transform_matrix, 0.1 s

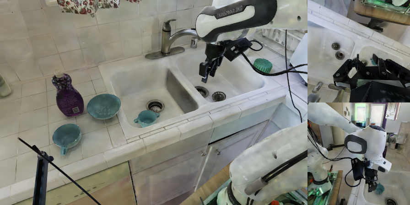R 386 -192 142, -1 1 -100, -17 99 1, 55. Camera -20 378 659, 58 -41 -71, -58 -81 0
matrix: -0.986 -0.168 -0.008 0.386 -0.168 0.986 0.010 -0.192 0.006 0.011 -1.000 0.142; gripper: 0.055

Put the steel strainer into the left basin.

matrix: -0.955 -0.294 -0.048 0.401 -0.293 0.956 -0.019 -0.221 0.051 -0.004 -0.999 0.114; gripper: 0.033
